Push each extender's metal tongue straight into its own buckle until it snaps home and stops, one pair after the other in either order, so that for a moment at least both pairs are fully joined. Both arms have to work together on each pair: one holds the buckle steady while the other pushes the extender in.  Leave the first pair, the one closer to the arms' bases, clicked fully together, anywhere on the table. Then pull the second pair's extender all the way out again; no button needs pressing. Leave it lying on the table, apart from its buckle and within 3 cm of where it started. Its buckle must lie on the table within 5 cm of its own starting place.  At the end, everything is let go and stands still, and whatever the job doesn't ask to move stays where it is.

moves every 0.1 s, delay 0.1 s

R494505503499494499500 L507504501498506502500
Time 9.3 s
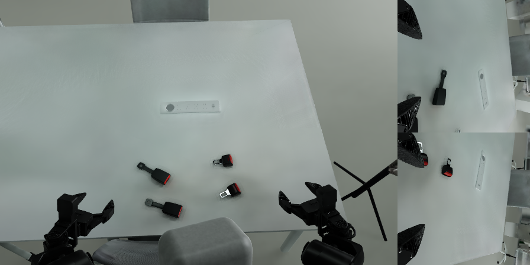C560 R583759345475556579595498531093e577753226 L418761338521558579597500474093e427752220

R489510506498488497500 L514508502496512503500
R486514507496484496500 L520512502495516504500
R484515508496483496500 L521514503495518505500
R484515509497483496500 L521515503495519505500
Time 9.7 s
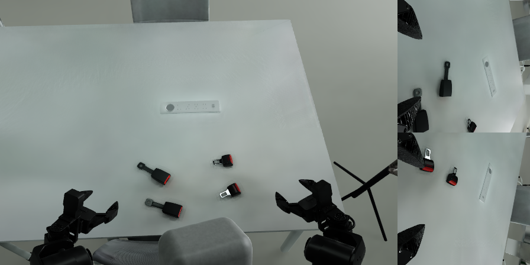C560 R577763347463560571587495550093e585751228 L425765339533563570589503455093e418749222

R484516509496482496500e535488514 L520515502494518505500
R484517509496482496500e536487517 L520515502494518505500
R486517509496482495500 L521515503495519505500
R485518507496482496500 L520516503494518505500
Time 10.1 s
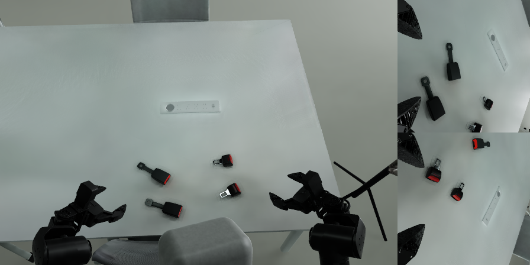C560 R571770350450566556571494570093e597746235 L433771340545570555575504433093e406745228

R485517508496482496500 L520517502494518505500
R485517508496483496500 L520516502495518505500
R485517508496482496500 L519517502494518505500
R485517508496482496494 L519517502494519505493
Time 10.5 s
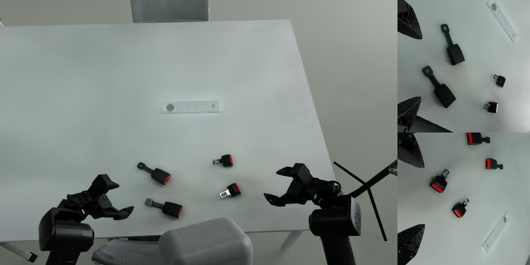C560 R565776353442571541553494585093e605742244 L440776341551576539558503419093e398740237

R487518508496483496494 L518517502495519505493
R486517508497482496492 L518517502494518505490
R486518508497482496494 L518517502494518505493
R487518509496483496493 L518517503495518506492
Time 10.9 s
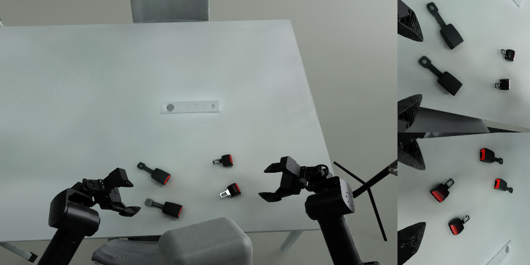C560 R559783355438576522529496596086e609738257 L448783341554582519535499406085e393735250

R488518509496483495495 L517518502495518506494
R488517509497482495494 L517518502494518505492
R487517509497482496500 L516518503494518505494
R487518509496483496500 L518518503495518505495
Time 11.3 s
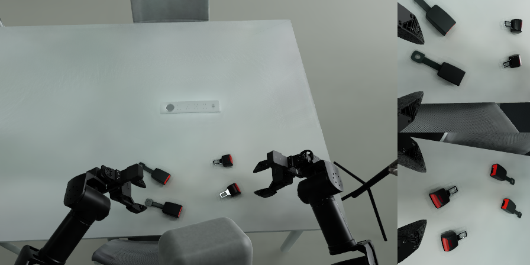C560 R553791358441580500500501600078e605735273 L456790342549587497507493400076e395733265

R487518509496483496500 L518518502495518505500
R488516508497484496500 L516517502495516504500
R490513507497487496500e486486533 L513514502495513504500e513492529
R492510506498489497500e489485528 L510512502496511503500e510490525
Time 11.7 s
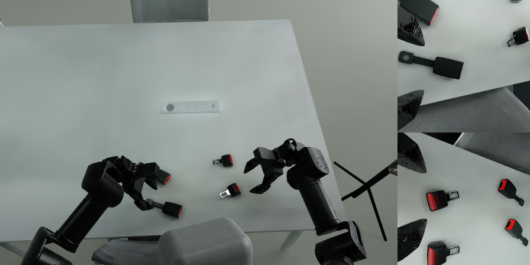C560 R549797360446583485480505598078e599733285 L462796343543589482487486402074e401733275

R497505505499494498500 L505507502499507502500
R497505503499496499500 L504506501499505502500
R496505502499494499500 L504506500498506502500
R495506502499494498500 L506506500498506502500
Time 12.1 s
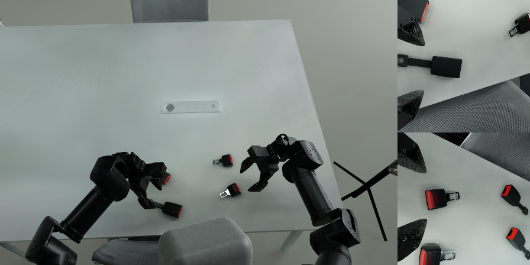C560 R547800361450584477470508595078e594729293 L464799343537589475476483405074e404730283

R496504503499496498500 L504505501498504502500e504492513
R497504502499496499500e494489514 L504505500498504501500e502490513
R497504502499495499500e494488514 L501505501499505502500
R500505503499495498500 L501506501499505502500
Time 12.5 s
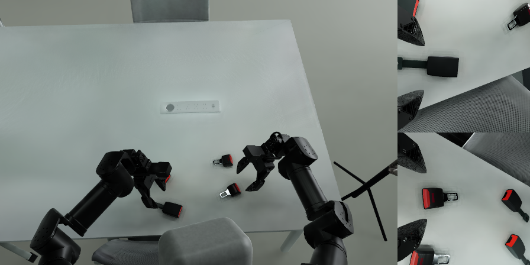C560 R545802362453584473464509593078e591727298 L466801344535589471471481406074e406728287

R499503502 L503503500499503501500
L501502500
Le498495503
Le498495503
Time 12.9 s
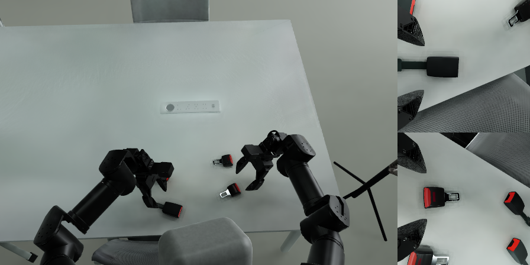C560 R545803362454584471462510592078e588725301 L467802344533589469468479408074e407728288

L498500500
hold
hold
hold
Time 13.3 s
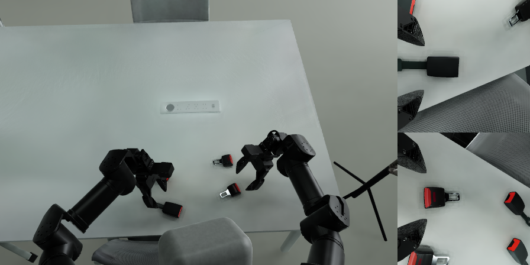C560 R545803362454584471462510592078e588725301 L467802344533589469468479408074e407727289

hold
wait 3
R497509500501499498500 L505510497503500497500
R495518499502498496500 L510520493505499493500
R490523496502497495500 L512528487504499493500
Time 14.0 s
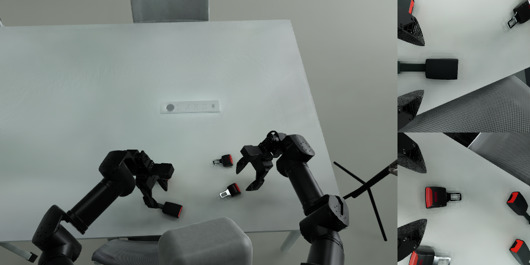C560 R545806362457586472461510591078e587726301 L469805343537589473468485407074e406728287

R489524493501498496500 L512530488504499494500
R489523492 L511525491502500496500
R491521492 L508520493
R494514494 L506513497
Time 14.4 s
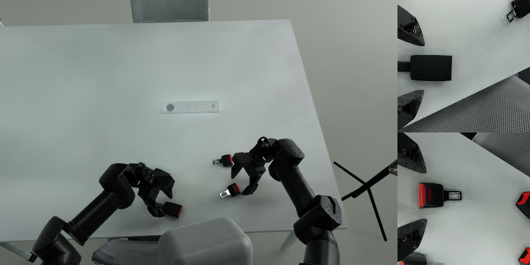C560 R541814361461588473459510591078e584727301 L473814340542588476468490406074e406732282

R495510496 L505510496
R497505498500500500460 L502506497500500500460
R498502499500500500460 L501503498500500500460
R499501500500500500460 L501502499500500500460
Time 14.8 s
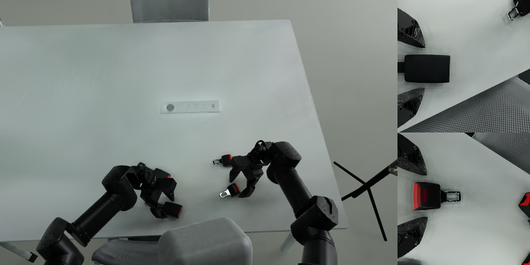C560 R540817359461588472459511591062e582728301 L474817339542588476468490406059e408733282

R500501500500500500460 L501501500500501500460
R500501499500500500460 L500501500500501500460
R500501499500500500460 L500501499500500500460
R500501499500500500460
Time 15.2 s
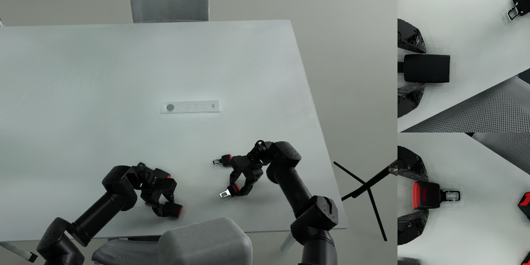C560 R540817359461588472459510591050e583729300 L474817339542587476467490406049e408734282

R494498495500502500490 L500500499
R487495490500504500490 L500499500500499501490
R477493483500508501490 L500498500500497500490
R471492480501512501490e524513472 L500497500500496500490
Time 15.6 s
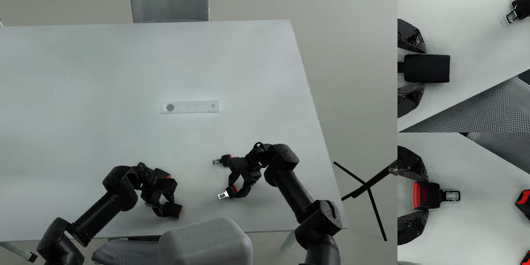C560 R536816356460588475467512594050e587731295 L474817339542588477469490405049e407734282

R476494482501509501490e517509479 L499497500500497500490
R476496480500509501490 L500496501500497500490
R472497480500513501490 L500495502500495499490
R476497483500509501490 L501495502501496499490
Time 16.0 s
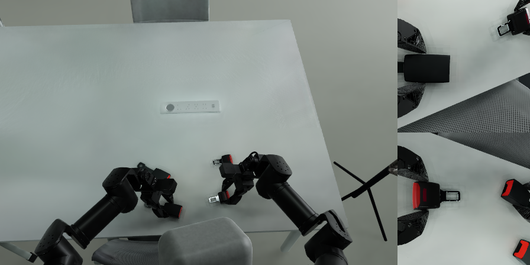C560 R526815349456588483484511598050e592736287 L474817338543588478474489404049e406734281

R475497483500509501490 L501497502501497499490
R473498483501514501490 L501499503500496499490
R473497482501509502490 L500499503500496500490
R475498483500508501490 L501499502501497500490
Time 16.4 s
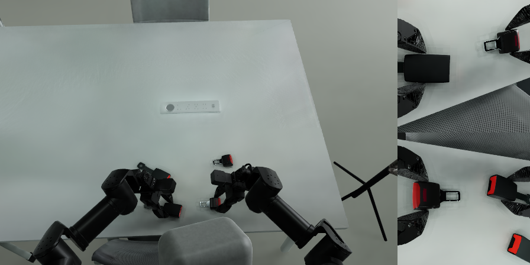C560 R517815341454588490498511599050e592741280 L474817339544588481479489403049e406734279

R478499489500510501490 L501499502501497499490
R475498486500509502490 L500500502500497499490
R484499490500507501490
R485500494501503501490 L500500502500498500490
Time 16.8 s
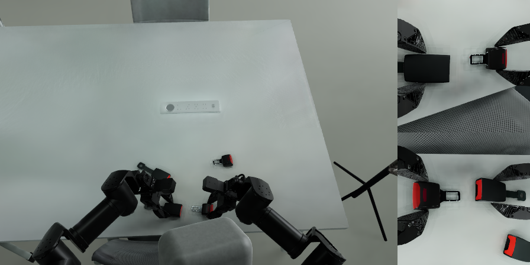C560 R510815337453588496512511599050e588745275 L474817339545587482482489402049e405735279

R487501497
R489501496500501500490 L499500501
R491500497 L499501501
R492500498500501501490
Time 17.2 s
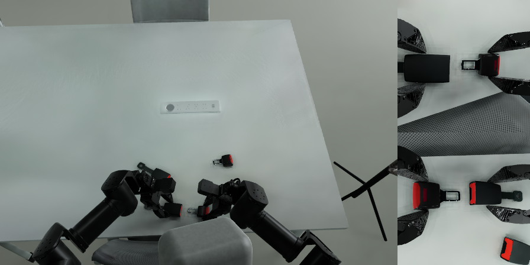C560 R506816336453588497514511598050e586747274 L475817339545587483483489402049e405735278

R492500498
R494501497500501500460
R496503497500501500460 L499501501500499500490
R494501498500501501464
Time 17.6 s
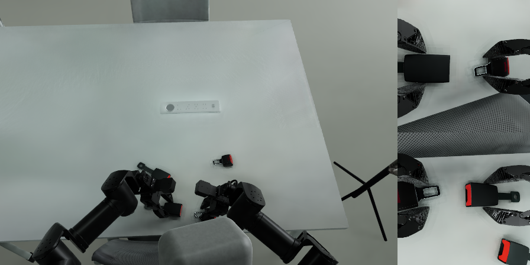C560 R504817335453588498515510598020e584748273 L475817339545587483483489402049e405735278

R496500499500501501481
R498499500500500500481
R499499500500500500481
hold
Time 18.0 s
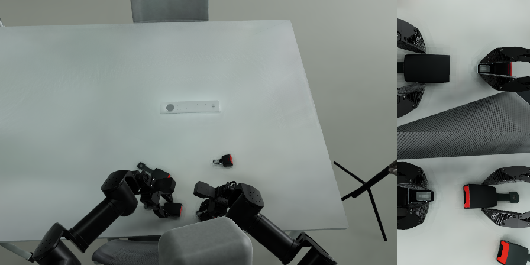C560 R503817335452588498515510598020e584748273 L475817339545587483483490402049e405735278

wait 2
R500499500500500500540
R500499500500500500540
R500499500500500500540
R500499501500500500534
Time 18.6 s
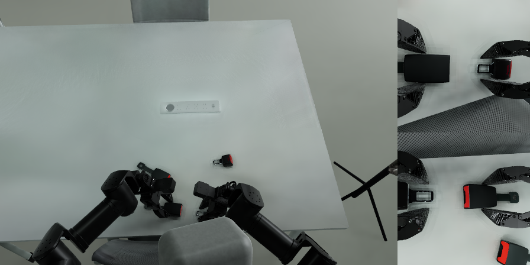C560 R503817335452588498516510598054e584748273 L475817339545587483483490402049e405735278

R500500501500500500521
R500500501500500500512
R500500500500500500505
hold
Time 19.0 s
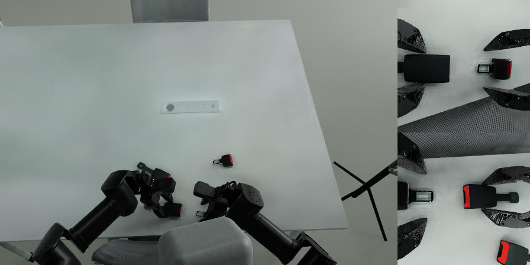C560 R503817335452588498516510598075e584748273 L475817339545587483483490402049e405735278

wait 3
R512494499
R522490497
R523492498
R517495496
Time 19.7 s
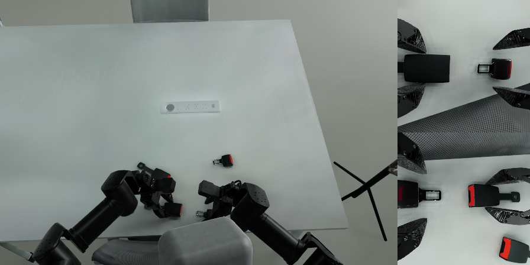C560 R508814335453588499515510598075e588747272 L475817339545587483483490402049e405735278

R515496496
R514497497
R512498497
R509498497
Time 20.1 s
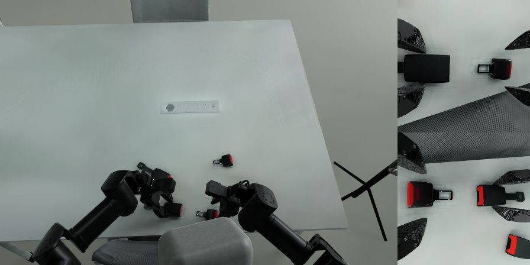C560 R514812334453588499516510598075e592746270 L475817339545587483483490402049e405735278

R508499498
R506499498
R506499498
R506499497
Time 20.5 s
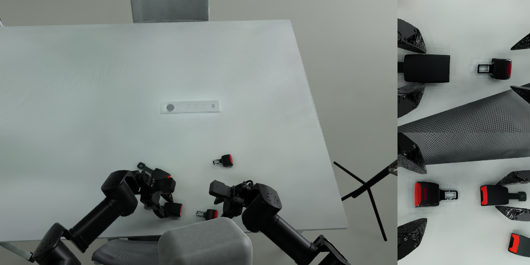C560 R517812333453588499516510598075e594745269 L475817339545587483483490402049e405735278

R506499498
R504500498
R502500498
R501500498
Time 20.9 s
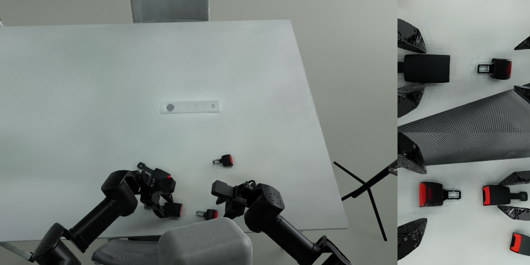C560 R518811333453588499516510598075e596745268 L475817339545587483483490402049e405735278

hold
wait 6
R495509499
R491518498500502500500
R491518497
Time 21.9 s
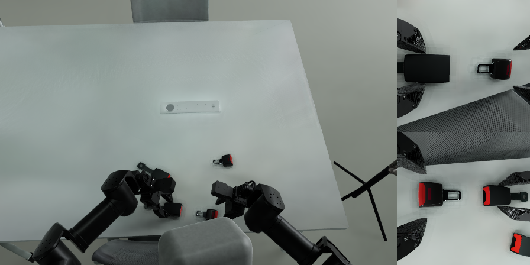C560 R517813333452588499516510598075e595745268 L475817339545587483483490402049e405735278

R494512497
R497505501500500500460
R499502500500500500460
R499501500500500500460
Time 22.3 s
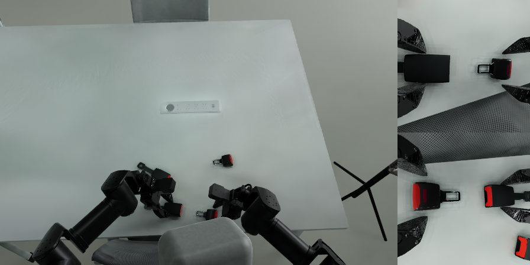C560 R516817332452588499517511598060e593746267 L475817339545587483483490402049e405735278

R499500500500500500460
R499500501500500500460
R499500501500500500460
R500500501500500500460
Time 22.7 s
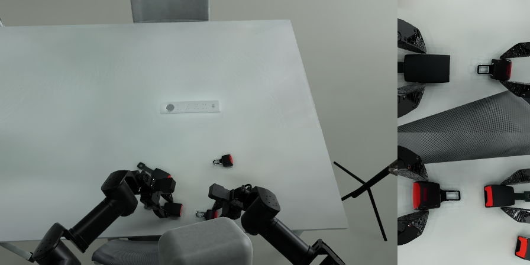C560 R515817332452588499517511598050e592747267 L475817339545587483483490402049e405735278

R491496502
R483492504
R484492503
R487497503501499500490
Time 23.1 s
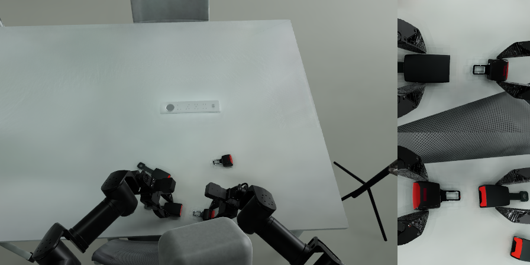C560 R512816333452588498517511598050e590747269 L475817339545587483483490402049e405735278

R488501503
R487502503
R491502504
R493501503500499500490
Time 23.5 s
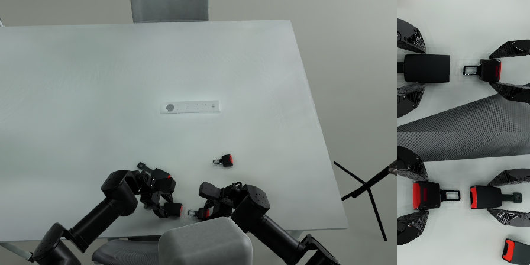C560 R506816334452588498516511598050e587748271 L475817339545587483483490402049e405735278

R494501503
R494500503
R494500502
R494501502
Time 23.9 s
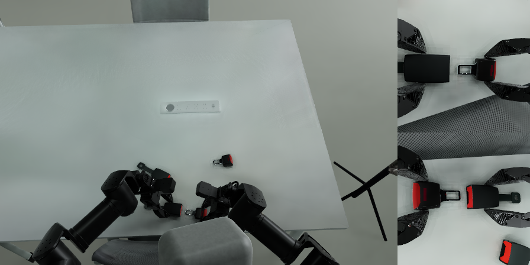C560 R504816334452588498515511598050e585748272 L475817339545587483483490402049e405735278

R495501502
R497500502
hold
hold
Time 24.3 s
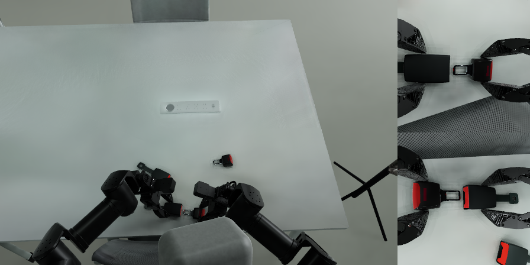C560 R503817334452588498515511598050e583748273 L475817339545587483483490402049e405735278

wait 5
R497500502
R493499503
R487499504
R483500504
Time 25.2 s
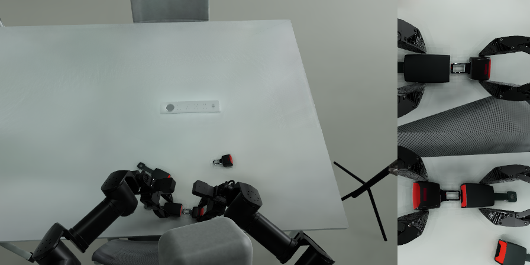C560 R501817335452588498516511598050e582748274 L475817339545587483483490402049e405735278

R489500502
R490500501 L500501500
R490500502 L501501500
R488499501 L502501500
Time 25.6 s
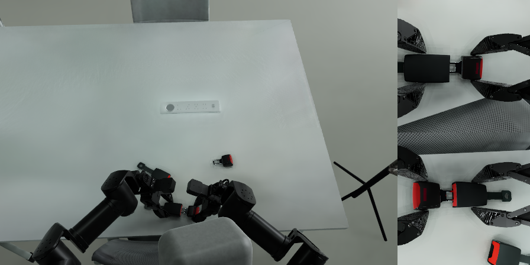C560 R496817336452588498516511598050e578749276 L475817339545587483483489402049e406735278

R490499502 L502501500
R491499501 L503501499
R491498500 L503501498
R491498500 L504501498
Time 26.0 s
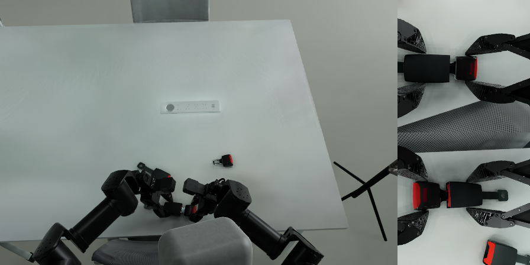C560 R494817337453588498516511598050e575749277 L474817340545588483484490402049e406735278

R490498500 L504501498
R488498499 L505501497
R491498499 L505501497
R492498498e501497505 L505501496
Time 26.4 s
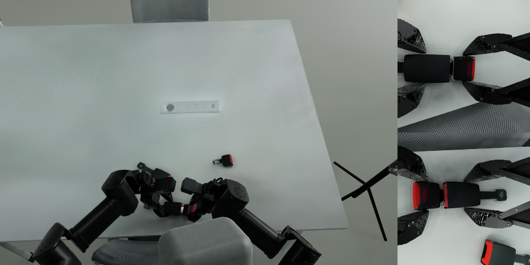C560 R492817338453588498517511598050e574748278 L474817340545588484485490402049e406735278

R493498498e502497504 L506501495
R494498497 L506501495
R493498497 L506501495
R493498497 L506501495
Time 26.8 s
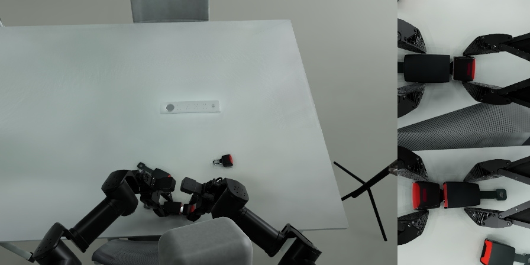C560 R492817338453588499517511598050e574748279 L474817340545588484485490402049e406735278

R494498497 L506501495
R494498497 L506501495
R493498497 L506501495
R496498496500500501523 L503501495499500499524
R499498496500500501523 L500501496499500499524
R506488498500499501521 L496494498499501499521
R517480502500500500509 L491485504500501500510
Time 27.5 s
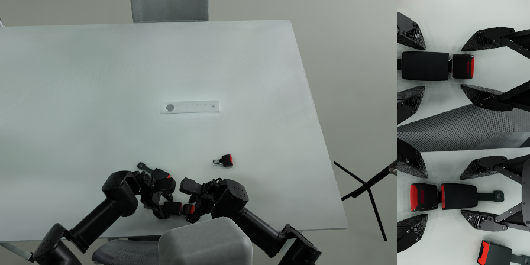C560 R491816337453588499516510598066e575748279 L474818339545588483485489402066e405735278

R523476513502499500500 L489480509502502501500
R525478518504497500500 L490478513504503502500
R528480521505497499500 L489479513504504503500
R519487514503498499500 L493485509503503502500
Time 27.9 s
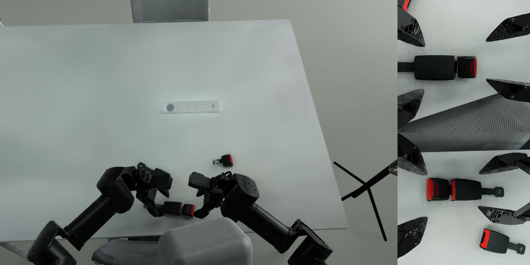C560 R500808342453588500514507599071e582745281 L470811342543589484482491402071e403732279

R518491516503497499500 L493488511503504503500
R521492520504495499500 L492487514503506504500
R529492527506496499500 L491484519504506504500
R521494519504498499500 L494489513503504503500
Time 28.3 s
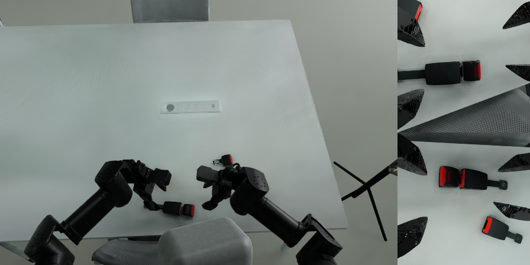C560 R509803351454589504507499600071e588741284 L466805348537592486475495403071e402729282

R521497518503498499500 L495492514503504503500
R522497523504496499500 L494493517504506504500
R529498529505497498500 L493491522504506504500
R520498520504498499500 L496493515503504503500
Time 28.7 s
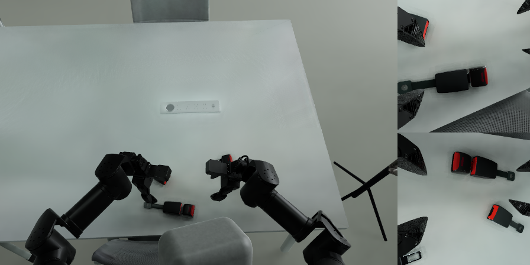C560 R517801360455589508503493600071e592737286 L464803354531594488469498405071e404726286

R519500519504498499500 L496496516503504503500
R522501524505496499500 L495497518503506504500
R529500529505497499500 L494496523504506505500
R521500521503498499500 L496496517503504503500
